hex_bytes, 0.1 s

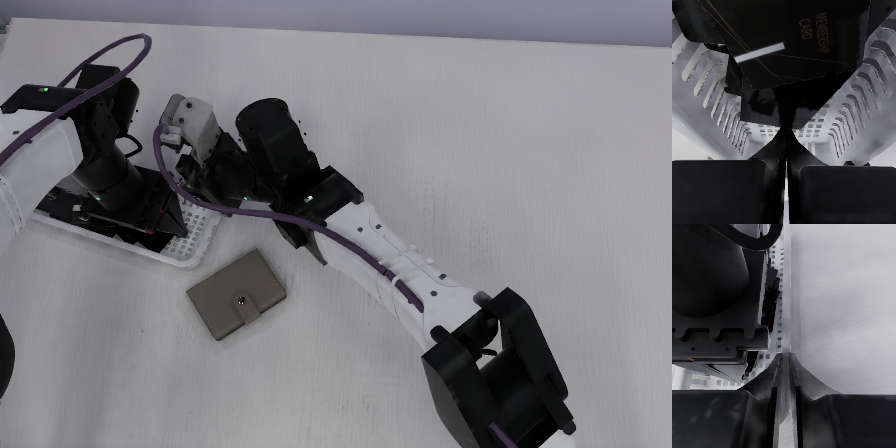R -193 697 347, -90 35 28, 30 1 95, 8. L -211 735 296, 10 99 -4, 31 1 95, 0. Camera 752, 0 92 38, 100 0 0

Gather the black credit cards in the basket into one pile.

800800800800800800FFF82A7FA7F7800800800FFF
